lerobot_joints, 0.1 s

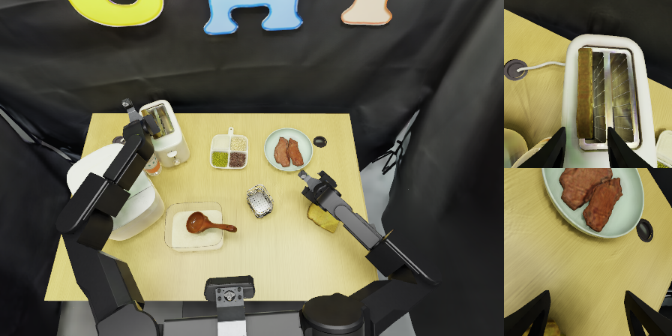R joints -30 54 47 -102 -30 1 52, 476 -294 112, 67 6 -74, 57 -69 46, 63. L joints 71 -32 -68 66 80 50 -45, 679 307 232, 65 12 -75, 35 -92 15, 34. Camera 63 -35 1149, 42 -3 -91, -6 -100 0
{"right_j1.pos": -29.7, "right_j2.pos": 53.7, "right_j3.pos": 47.0, "right_j4.pos": -101.9, "right_j5.pos": -30.0, "right_j6.pos": 1.1, "right_j7.pos": 51.8, "right_grip.pos": 63, "left_j1.pos": 71.4, "left_j2.pos": -32.2, "left_j3.pos": -68.2, "left_j4.pos": 65.7, "left_j5.pos": 79.8, "left_j6.pos": 50.4, "left_j7.pos": -45.1, "left_grip.pos": 34}

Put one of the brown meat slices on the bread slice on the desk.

{"right_j1.pos": -39.4, "right_j2.pos": 42.4, "right_j3.pos": 44.2, "right_j4.pos": -87.6, "right_j5.pos": -40.1, "right_j6.pos": -0.8, "right_j7.pos": 62.2, "right_grip.pos": 64, "left_j1.pos": 71.4, "left_j2.pos": -32.2, "left_j3.pos": -68.2, "left_j4.pos": 65.7, "left_j5.pos": 79.8, "left_j6.pos": 50.4, "left_j7.pos": -45.1, "left_grip.pos": 34}
